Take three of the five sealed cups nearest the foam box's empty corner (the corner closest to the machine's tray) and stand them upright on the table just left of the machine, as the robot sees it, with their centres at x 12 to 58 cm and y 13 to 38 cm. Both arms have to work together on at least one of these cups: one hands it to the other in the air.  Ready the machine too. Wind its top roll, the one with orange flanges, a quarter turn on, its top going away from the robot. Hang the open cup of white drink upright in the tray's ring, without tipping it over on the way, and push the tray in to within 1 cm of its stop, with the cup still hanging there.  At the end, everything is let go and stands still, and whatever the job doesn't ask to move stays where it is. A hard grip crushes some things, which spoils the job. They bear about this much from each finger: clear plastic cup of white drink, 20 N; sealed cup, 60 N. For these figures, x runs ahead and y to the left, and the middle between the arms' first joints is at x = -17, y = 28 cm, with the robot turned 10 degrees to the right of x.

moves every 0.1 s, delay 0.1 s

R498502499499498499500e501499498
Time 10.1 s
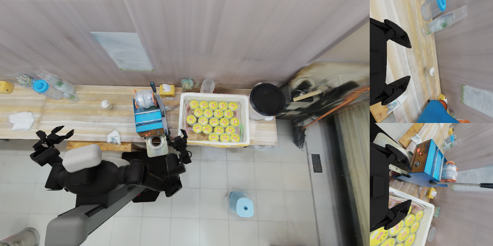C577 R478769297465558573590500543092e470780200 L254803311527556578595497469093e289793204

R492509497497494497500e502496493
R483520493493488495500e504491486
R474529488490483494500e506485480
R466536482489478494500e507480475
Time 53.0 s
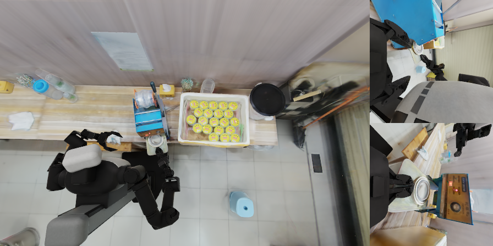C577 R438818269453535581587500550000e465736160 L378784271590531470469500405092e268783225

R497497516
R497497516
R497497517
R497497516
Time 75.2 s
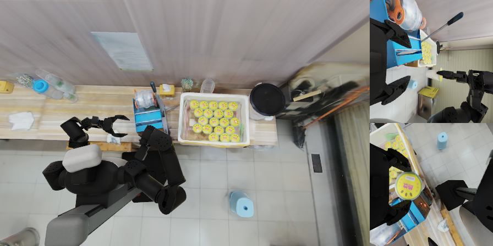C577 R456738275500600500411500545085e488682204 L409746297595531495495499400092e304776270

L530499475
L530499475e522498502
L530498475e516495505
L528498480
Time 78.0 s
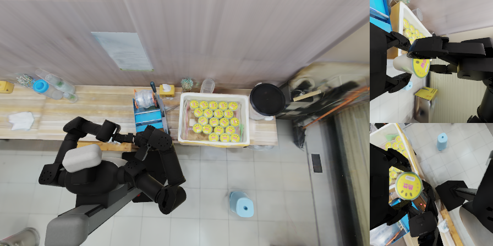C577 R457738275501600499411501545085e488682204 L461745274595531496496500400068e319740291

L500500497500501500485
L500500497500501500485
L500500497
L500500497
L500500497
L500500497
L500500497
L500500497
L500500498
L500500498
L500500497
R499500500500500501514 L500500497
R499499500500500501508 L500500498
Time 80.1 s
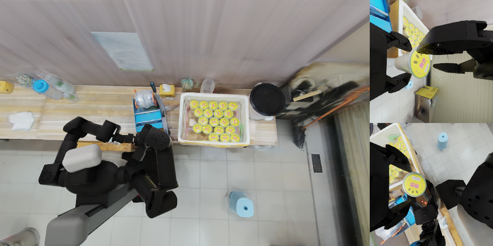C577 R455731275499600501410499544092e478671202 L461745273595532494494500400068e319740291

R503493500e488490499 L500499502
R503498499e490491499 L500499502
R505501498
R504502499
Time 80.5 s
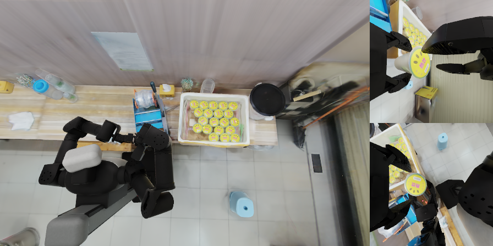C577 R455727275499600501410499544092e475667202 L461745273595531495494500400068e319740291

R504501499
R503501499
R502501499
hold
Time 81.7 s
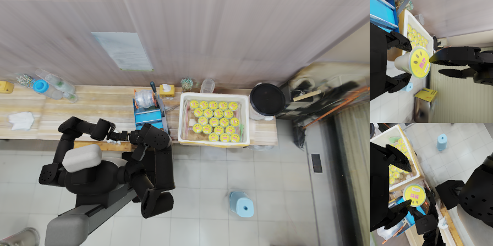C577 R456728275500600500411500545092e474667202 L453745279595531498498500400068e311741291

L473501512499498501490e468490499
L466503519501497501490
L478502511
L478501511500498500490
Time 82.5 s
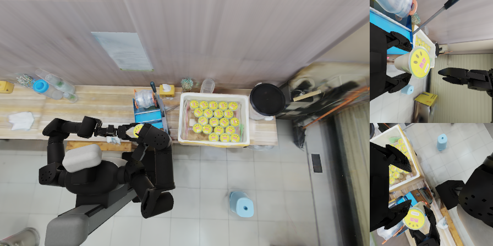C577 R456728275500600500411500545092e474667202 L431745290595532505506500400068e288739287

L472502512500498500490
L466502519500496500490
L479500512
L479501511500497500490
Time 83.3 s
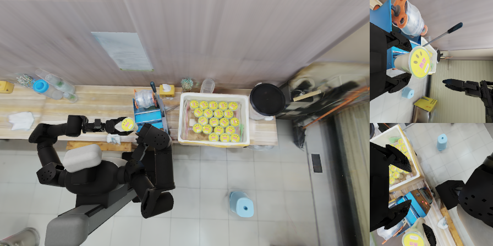C577 R456728275500600500411500545092e474667202 L411745301594532512513500401068e269738277

L473505514500497500490
L467506521500495500490
L480504511
L481507512499497501490
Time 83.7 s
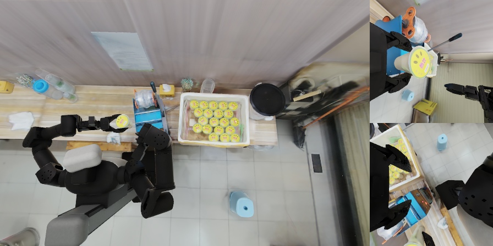C577 R456728275500600500411500545092e474667202 L402746307594532515516500401068e262738272

L476510515499496500490
L470513522500494500490
L481510513499496501490
L484513513499496501490
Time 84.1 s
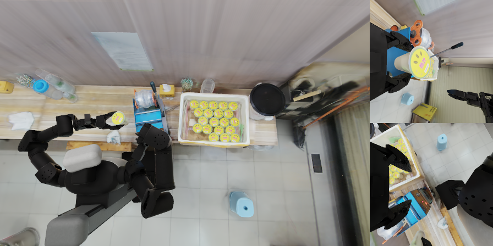C577 R456728275500600500411500545092e474667202 L392750314592532521522500403068e256738265

L481517517500495500490e492510487
L476524521499493500490e491511483
L486516512498496500490
L488517512499496500490
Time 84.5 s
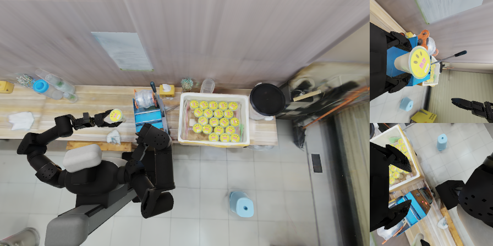C577 R456728275500600500411500545092e474667202 L384756320591532527529500404068e253741260

L487523516499494500490
L483532519498492501490
L490522511499496501490
L492522510499496501490
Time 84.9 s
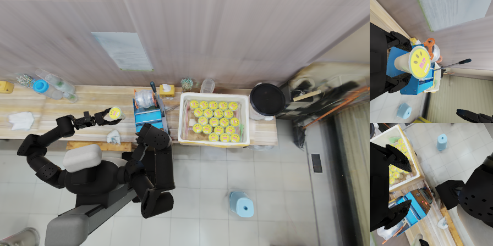C577 R456728275500600500411500545092e474667202 L379764327588533535537500407068e252743257

L492526514499494500490
L489535517498493500490
L493525509498496500490
L494524510498495501490
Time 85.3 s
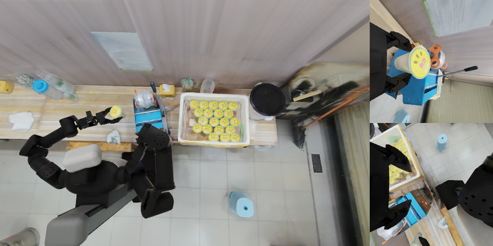C577 R456728275500600500411500545092e474667202 L376772333585533541543500410068e252746255

L493526514500494500490
L491534517499493500490
L495525508498496500490
L496523509498496500490
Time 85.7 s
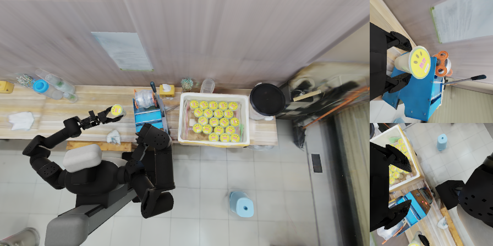C577 R456728275500600500411500545092e474667202 L371783339581534548551500414068e253750254

L494525514499495500490
L491534517499493501490
L495524509499496500490e506515497
L496523508499496500490e507515497
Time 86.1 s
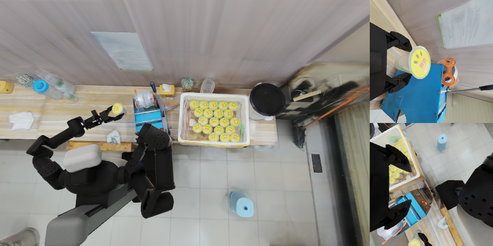C577 R456728275500600500411500545092e474667202 L368792345577534554557500418068e255754254

L493525515499494500490
L491531518499493500490
L496522510499496500490
L497523508499496500490
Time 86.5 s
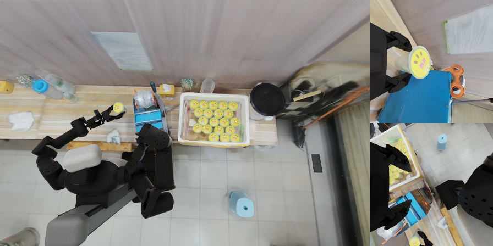C577 R456728275500600500411500545092e474667202 L365802351572534560564500423068e258759254

L494526514500494500490
L492535516499493500490
L496524508498496500490
L498524507499497500490
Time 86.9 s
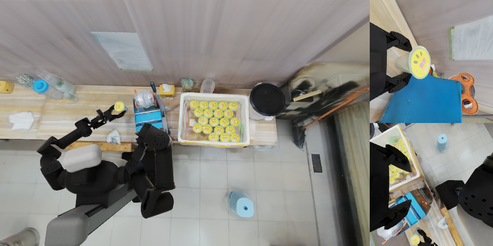C577 R456728275500600500411500545092e474667202 L361811357567535565570500428068e261764254

L498529510500496500490
L497539511498495500490
L500526505
L503523503
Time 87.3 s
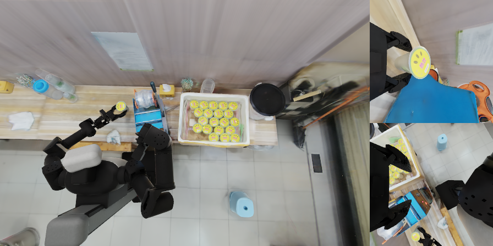C577 R456728275500600500411500545092e474667202 L359822361563535569574500432068e266769255

L504529504
L504538503499499500490e522520499
L505540502e524520498
L506537503
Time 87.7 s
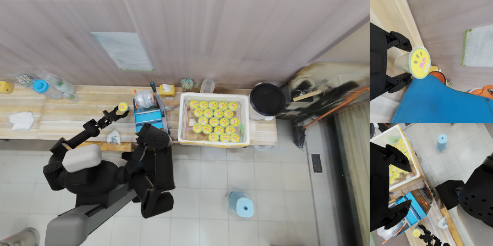C577 R456728275500600500411500545092e474667202 L360834364563535570574500433068e272774255

L506535503
L505529501
L505523498
L503518498
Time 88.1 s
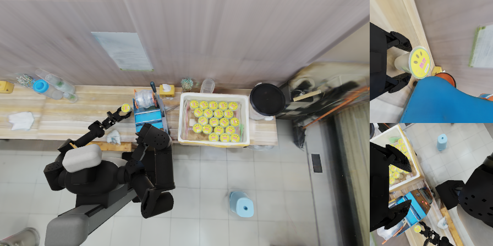C577 R456728275500600500411500545092e474667202 L361845365562535570575500433068e280779256

L503516498
L504510498
L504504498
L504500498500501500525
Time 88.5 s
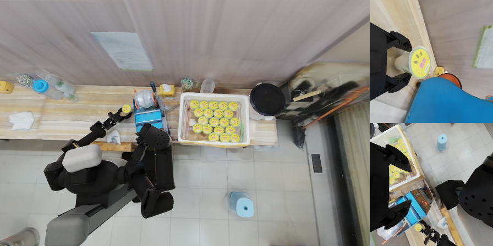C577 R456728275500600500411500545092e474667202 L360850365562535570575500434068e284781256

L504499498500501500525
L504500498500500500522
L502502498500500500510
L491492487
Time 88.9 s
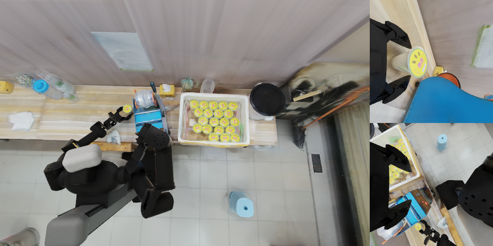C577 R456728275500600500411500545092e474667202 L361849365562534570575500434091e283781255

L481481476
L475472474
L479466476
L485455482
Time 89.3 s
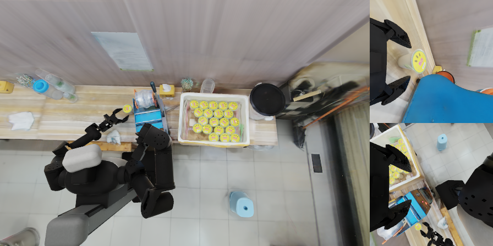C577 R456728275500600500411500545092e474667202 L355841357563535570575500433092e271776250

L487448487
L495442489500504500500
L499441489501506500500e475475491
L507443486502511500500e481478493
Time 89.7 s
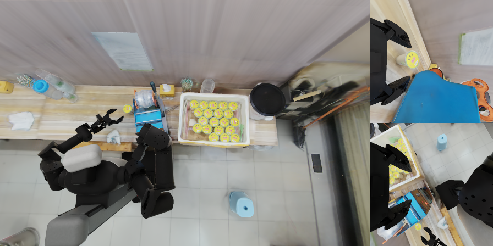C577 R456728275500600500411500545092e474667202 L352822351565536567572499431092e258766246

L513447482501515499500
L515452482501517500500
L516454483502517500500
L517456483502517499500
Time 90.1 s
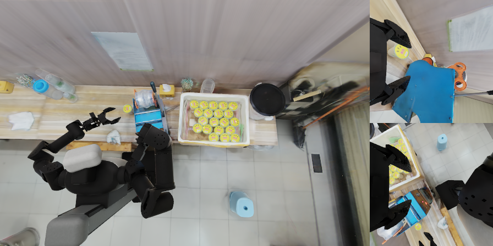C577 R456728275500600500411500545092e474667202 L358802343579534551555498417092e253758246

L518456483502518499500
L517456483501518500500
L518456483501517500500
L520455483502518499500
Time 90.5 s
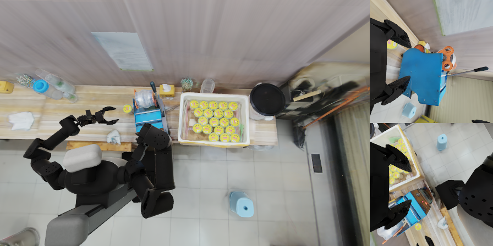C577 R456728275500600500411500545092e474667202 L365786334590533529531498405092e252752250

L520456482502518499500
L520455483502517499500
L521454482501516499500e514495523
L522453481501512499500e513494521
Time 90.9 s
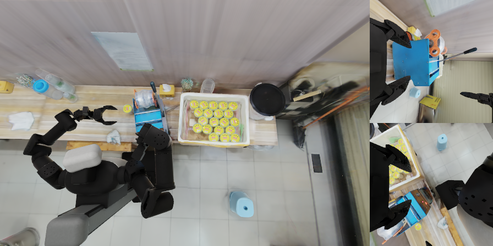C577 R456728275500600500411500545092e474667202 L374769325595532505505499400092e255749258

L524451480502508499500
L525451477502505499500
L525452477
L514471486
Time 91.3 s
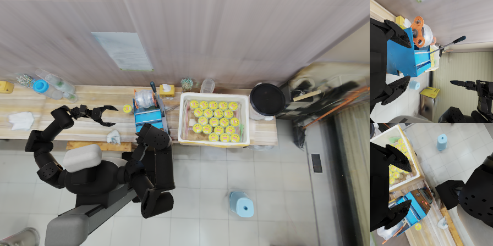C577 R456728275500600500411500545092e474667202 L383751317595531495495498400092e259745265

L505489495
hold
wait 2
R502503505500502501500e503501503
R507511519500507503500e509502515
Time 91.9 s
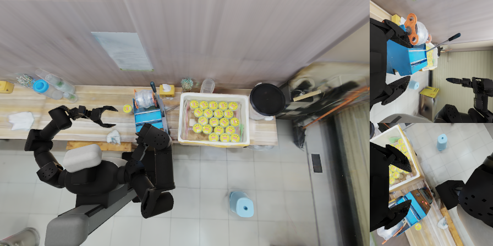C577 R456728275500600500411500545092e475667203 L385746314595531495495500400092e260743267

R516525538499513505500e517505531
R526542554498519506500e523511545
R538561565498524506500e528519553
R552580567499528505500e529528555
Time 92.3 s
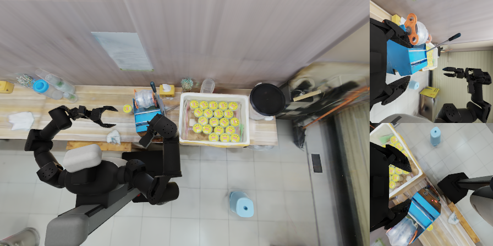C577 R464740293494600501423495563092e482671215 L385746314595531495495500400092e260743267

R567598560499531501500e529538553
R580611544499531497500e527545546
R587615524499528493500e523549537
R589609503499525490500e519549527
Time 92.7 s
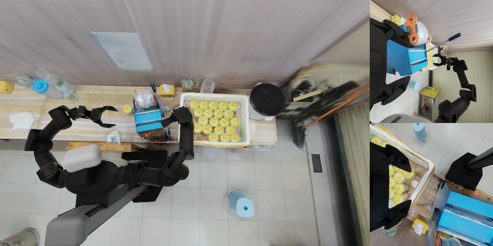C577 R493779316497600505456494590092e492685234 L385746314595531495495500400092e260743267

R581594487499520489500e515544517
R565572479498514490500e510535509
R540543482498508494500e506522505
R516517492499504498500e502509501
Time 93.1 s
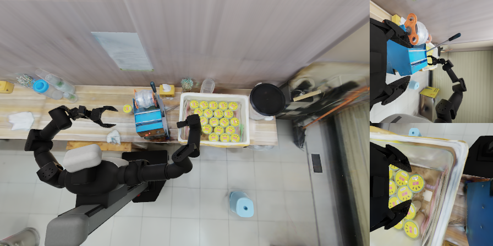C577 R523812313512599503479499598092e498701241 L385746314595531495495500400092e260743267

R504503499
hold
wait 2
R496505500
R493509500
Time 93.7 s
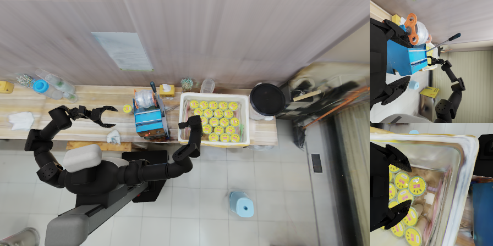C577 R525815311514599502482500598092e498703242 L385746314595531495495500400092e260743267

R491512498
R491512498
R492512499
R492513499
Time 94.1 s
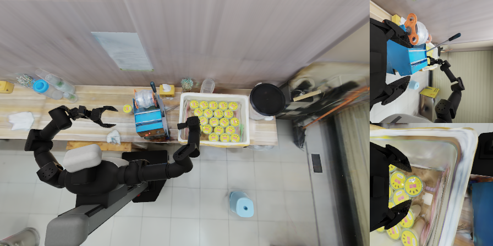C577 R523819311514599502482500598092e499704242 L385746314595531495495500400092e260743267

R494513499
R496513499
R499512500
R501512501
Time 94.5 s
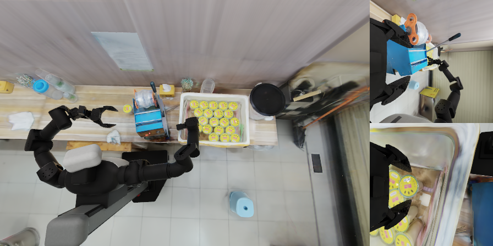C577 R521824310513599502481500598092e499708242 L385746314595531495495500400092e260743267

R502512501
R502513501
R502512500
R502512500
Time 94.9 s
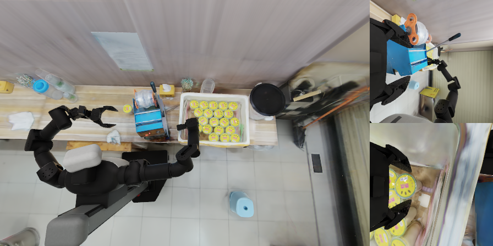C577 R521829311513599502481500598092e500713241 L385746314595531495495500400092e260743267

R505508501
R508504502
R510501503
R510501503
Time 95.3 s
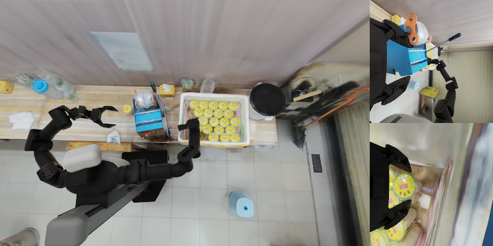C577 R524832311513599502481500598092e501719240 L385746314595531495495500400092e260743267

R510502502
R510502502
R507501501
R503501500
